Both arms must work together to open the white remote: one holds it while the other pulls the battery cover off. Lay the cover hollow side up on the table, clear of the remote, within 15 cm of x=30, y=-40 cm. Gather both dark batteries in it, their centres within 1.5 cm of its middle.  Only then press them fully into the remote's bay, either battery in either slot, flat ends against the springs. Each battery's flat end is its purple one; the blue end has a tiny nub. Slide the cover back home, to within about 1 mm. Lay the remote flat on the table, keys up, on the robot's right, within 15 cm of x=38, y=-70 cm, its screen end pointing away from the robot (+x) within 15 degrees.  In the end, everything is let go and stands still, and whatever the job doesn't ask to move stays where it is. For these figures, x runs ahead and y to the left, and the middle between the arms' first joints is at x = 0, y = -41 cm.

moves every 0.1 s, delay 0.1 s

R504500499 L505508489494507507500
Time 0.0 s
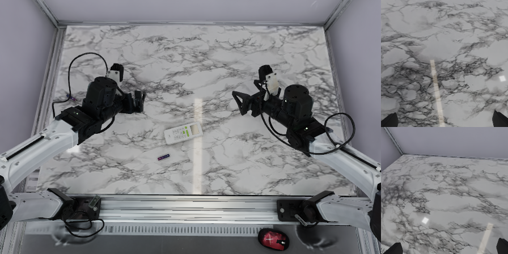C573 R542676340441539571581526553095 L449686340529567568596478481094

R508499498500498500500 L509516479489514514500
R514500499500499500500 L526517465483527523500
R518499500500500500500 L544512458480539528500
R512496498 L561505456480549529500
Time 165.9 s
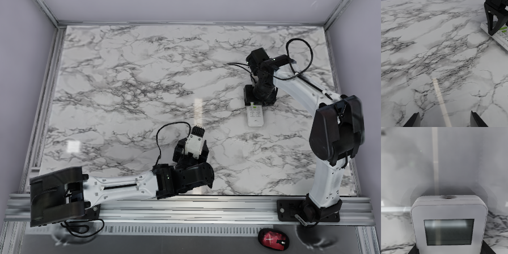C573 R560713340501600497600499501054 L505697303529550582594500467049

R502487507505500501490 L500502500
R499488506504500500490 L499502500
R499490504503500500490 L499502500
R499495502 L499502500
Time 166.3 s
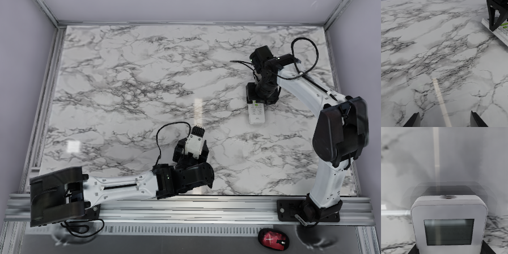C573 R560711342500600500600500500054 L505697303529550582594500467049

R499498501 L500502499
R499499501 L500502499
R499499501 L500502499
R499499501 L499502500
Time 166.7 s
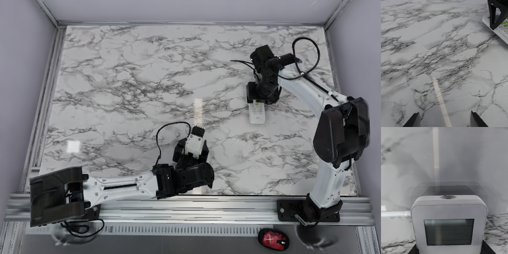C573 R561710342500600501600500500054 L505697303529550582594500467049

R499499501 L499502500
R499499501 L499502500
L500502499
L500502499
L500502500
L499502500
L499502500
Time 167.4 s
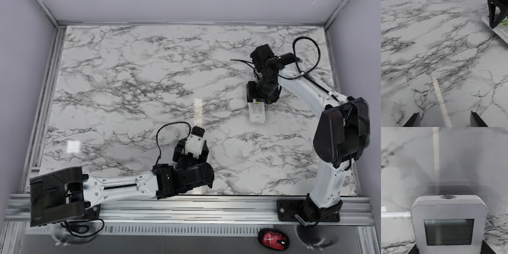C573 R561710343500600502600500500054 L505697303529550582594500467049

L500502499
R500503500
R500505501500500500490
R499508501
R499511501 L499502500
R500513500
R501515499
R501515497
R501515495
R501514495
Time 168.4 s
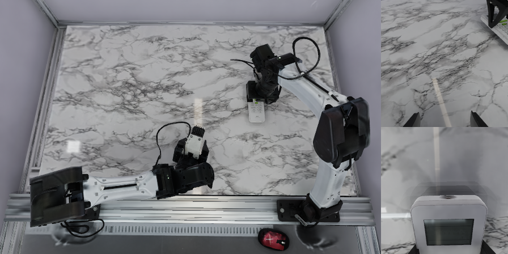C573 R560710344499600503600501500054 L505697303529550581594499467049

R502513496
R502513495498500499531
R502511495498500499531
R501508497498500499525
